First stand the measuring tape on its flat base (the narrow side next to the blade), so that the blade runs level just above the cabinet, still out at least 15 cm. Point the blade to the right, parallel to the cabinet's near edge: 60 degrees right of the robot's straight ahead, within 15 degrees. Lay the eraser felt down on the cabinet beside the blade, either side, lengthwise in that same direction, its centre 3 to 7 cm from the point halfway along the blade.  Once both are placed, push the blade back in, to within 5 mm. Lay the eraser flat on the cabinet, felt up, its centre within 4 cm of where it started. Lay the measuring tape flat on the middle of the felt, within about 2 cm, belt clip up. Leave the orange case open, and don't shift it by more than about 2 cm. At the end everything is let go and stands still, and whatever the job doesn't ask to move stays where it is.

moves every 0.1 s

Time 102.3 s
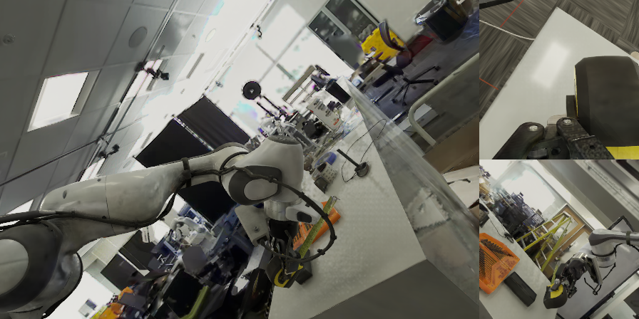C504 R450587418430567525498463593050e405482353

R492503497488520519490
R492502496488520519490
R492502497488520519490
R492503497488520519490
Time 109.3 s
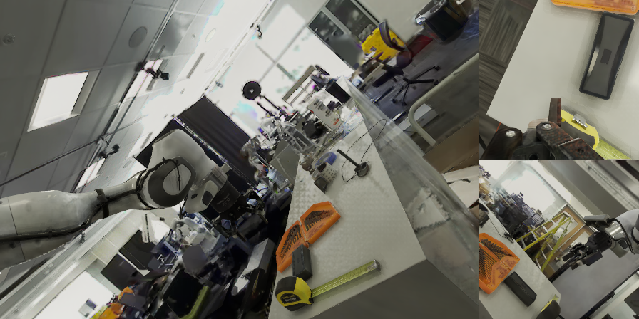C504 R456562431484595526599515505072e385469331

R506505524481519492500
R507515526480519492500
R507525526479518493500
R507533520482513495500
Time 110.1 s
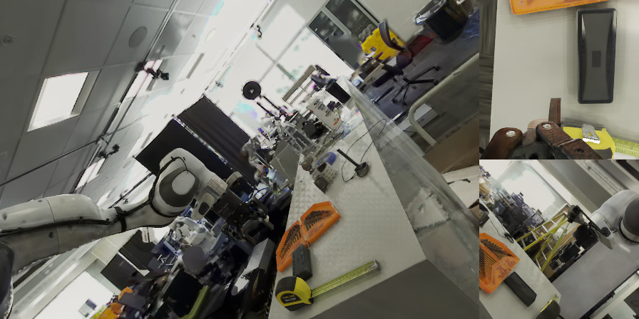C504 R455571440498600504596503474072e387472345

R509517505495499499500
R509516506496499499500
R509516506497499498500
R508516506497499498500
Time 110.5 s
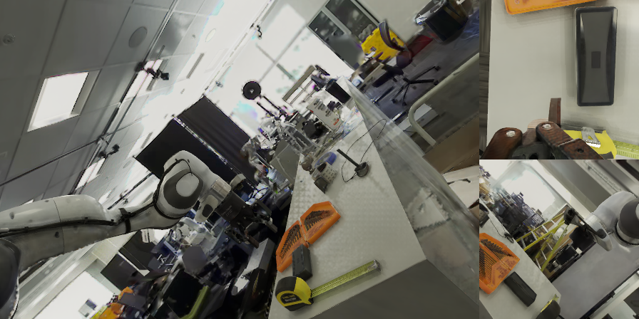C504 R455574440499600503596502473072e387473346

R507517506497499499500
R506515505497499499500
R506513505497499499500e500507517
R505511504497498499500e499506516
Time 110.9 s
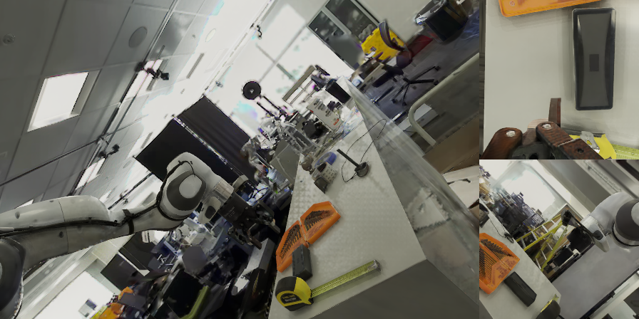C504 R456576440499600502596501472072e387474348

R505509505497498499500
R504508506
R504508506
R504506505
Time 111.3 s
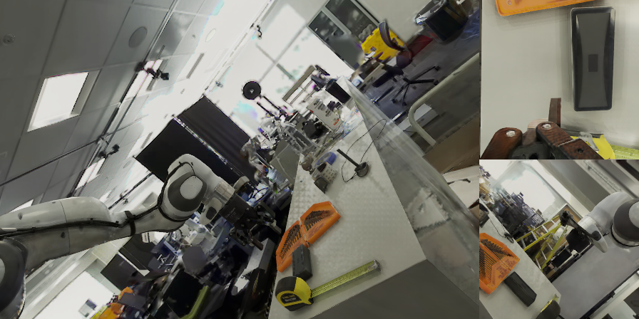C504 R456578440500600500596500472072e387474349

R504504505
R503502503
hold
hold
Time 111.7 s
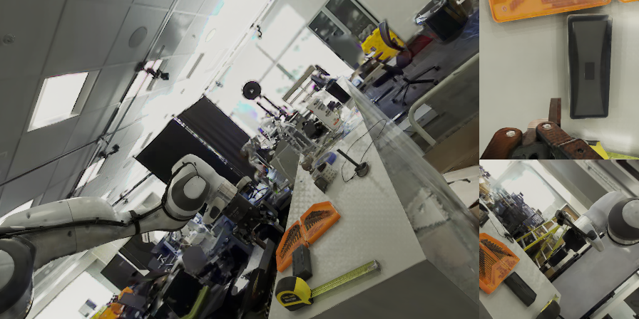C504 R457579442501600500596499473072e387475352

R498498498
R497498497
R497498497
R497498497
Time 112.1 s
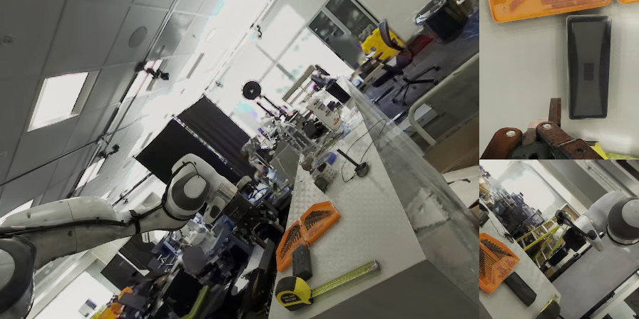C504 R457579442501600500596499474072e387475352

R497498497
R497498498
R498498498
R498498499
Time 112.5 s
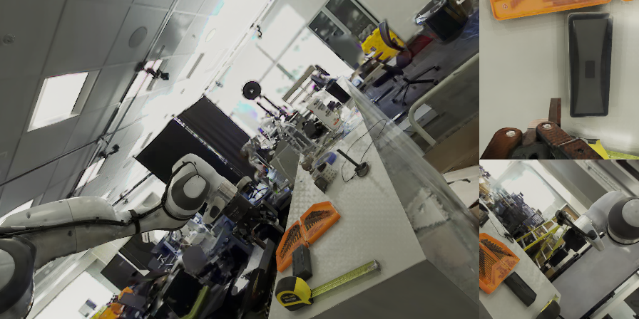C504 R457579442500600499596500474072e387475352

R498498499
R499498499
hold
hold
hold
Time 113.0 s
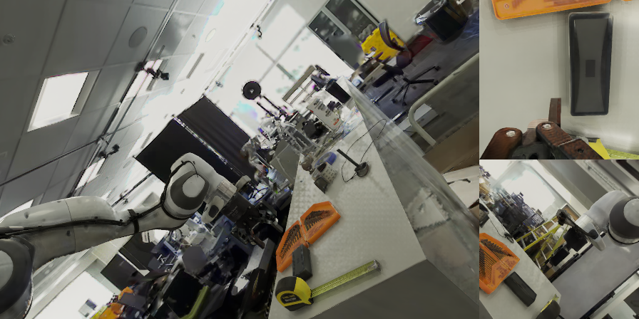C504 R457578442500600499596500474072e387475352

R499502499
R499502499
R499517499
R499532499
R500536500
R503544504501499499500
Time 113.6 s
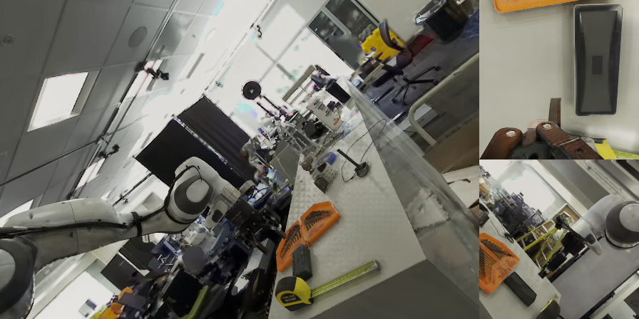C504 R456582440498600498596501473072e387476352

R505546506
R506545507502498498500
R507534506502499498500
R507529506502499498500
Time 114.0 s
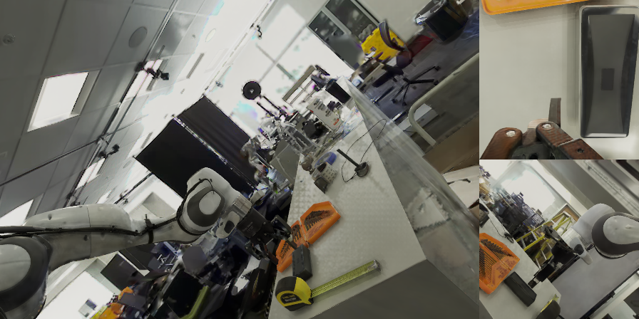C504 R455594440498600498597501474072e388478357

R508524506502499498500e499509516
R508523506503499498500e498509515
R508522505502499498500
R508521504502499497500
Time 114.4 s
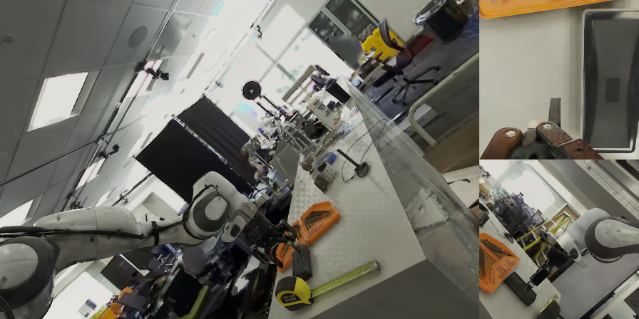C504 R455599441497600499597503475072e388480360

R508519504501500497500
R508518504501500497500
R508517504501500497500
R508516504502499497500
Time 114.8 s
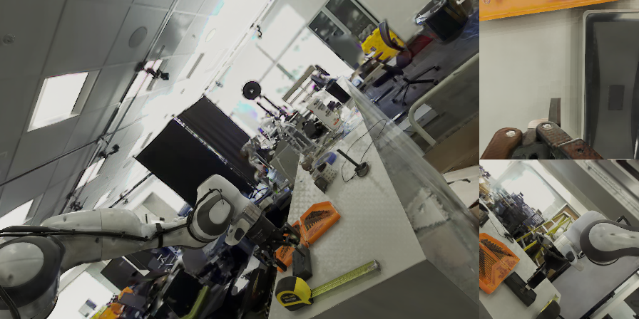C504 R455602441497600498597502474072e388481362

R508513504502499497500
R507511504502499497500e496505509
R507509504502499497500e496505508
R507507504501500497500
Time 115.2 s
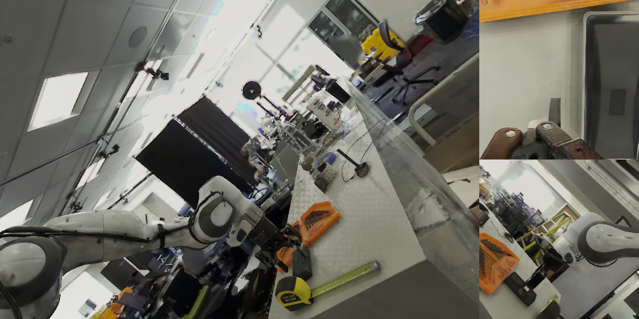C504 R455603441497600499597503475072e387481363

R507507503501500497500
R508507503501500497500
R507507502
R505505501
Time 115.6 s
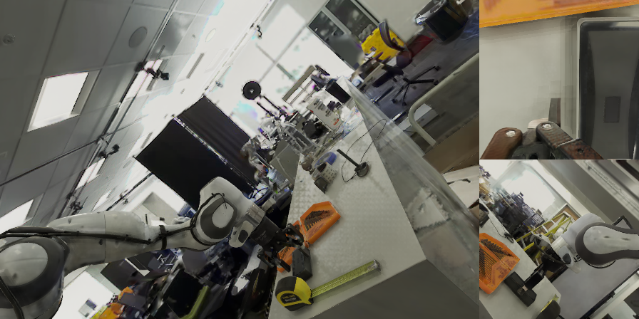C504 R456604441499600500597501475072e387482364

R502503501
hold
hold
R499498500
R499498500
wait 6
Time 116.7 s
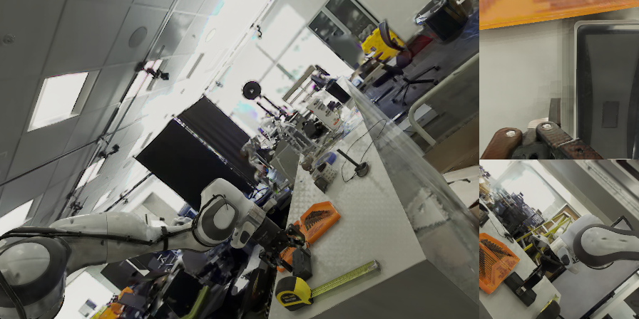C504 R457605442500600500597500475072e387483365

R499498500500500500460
R499498500500500500460
R499498500500500500460
R500499499500500500460
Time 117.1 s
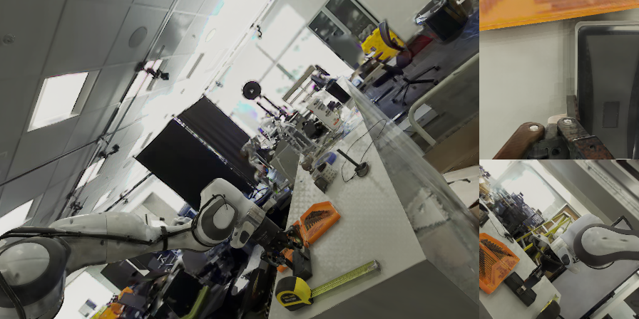C504 R457605442500600500597500475049e387482364

R500499499500500500460
R500500499500500500460
R500501499500500500460
R500501499500500500460
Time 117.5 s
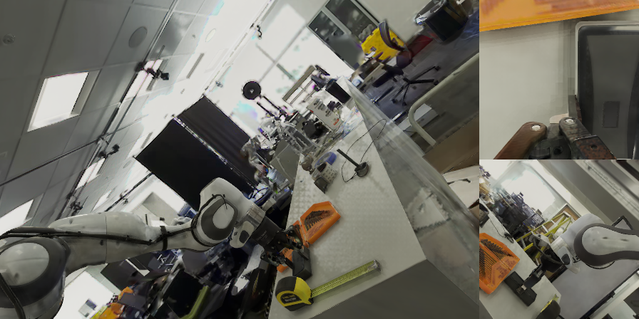C504 R457605442500600500597500475048e387482364

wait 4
R501486498500498500490
R502472497500497500490
R507466490500489500490
R511465482499482500490
R513474476498476501490
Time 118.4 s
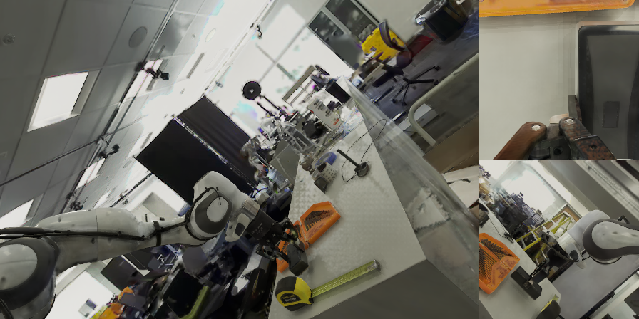C504 R459597441501600502599499486048e387480360

R515484472498474501490
R515492470497473501490
R515496470497473501490
R515498471497472501490
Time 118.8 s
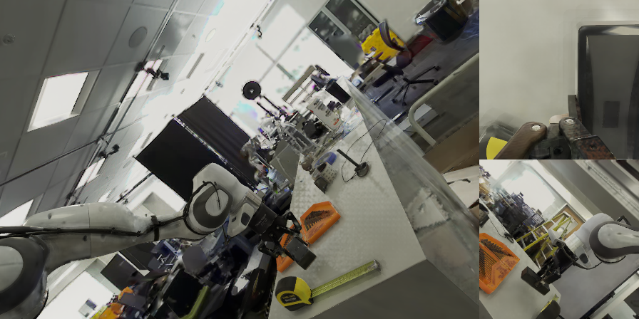C504 R465595433501600501599499512048e389478356

R514498472498472501490
R514499473498472501490
R514499474498472501490
R515499475498472500490
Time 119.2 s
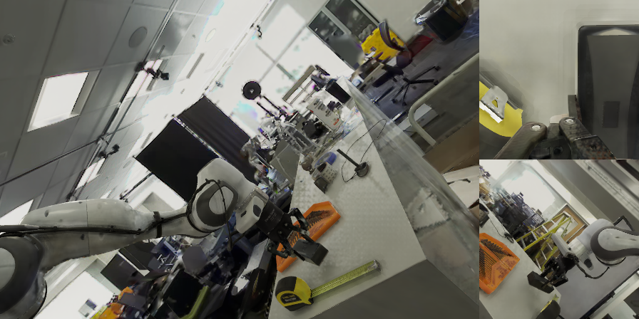C504 R470595426500600501592500539048e390477353

R515500475499472500490
R515501475499472500490
R516502475499472500490
R517503476499472499490
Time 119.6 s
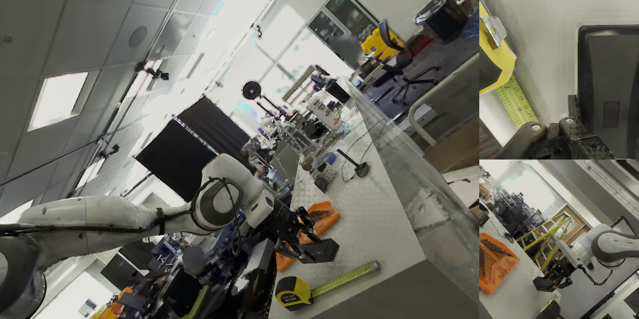C504 R475596419499600500578501563048e392476351

R518504477500472499490
R518506478500473499490
R516508479500475499490
R513507484500480499490
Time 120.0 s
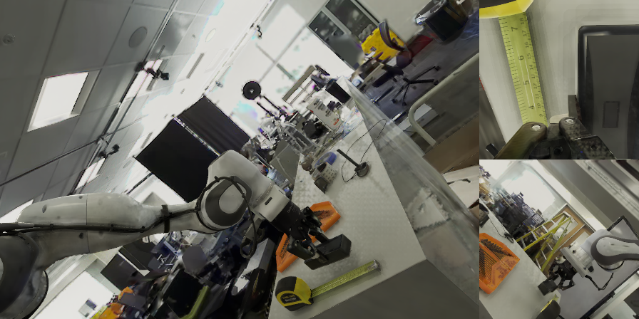C504 R480598412499600500559501581048e394476350

R509510490500486499490
R506512495500491499490
R504513498500494499490
R504514500500496499490
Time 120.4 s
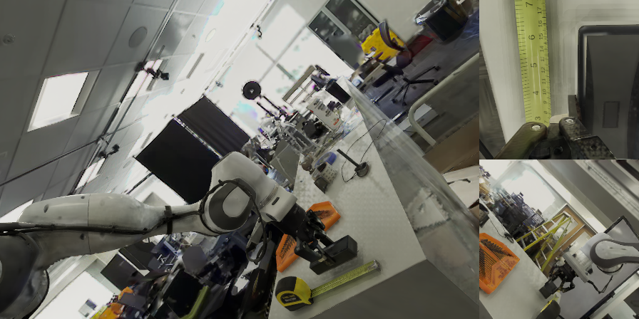C504 R481600410499600500551500586048e395476349

R505514500499497499490
R506515500
R507516500499497499490
R507515501
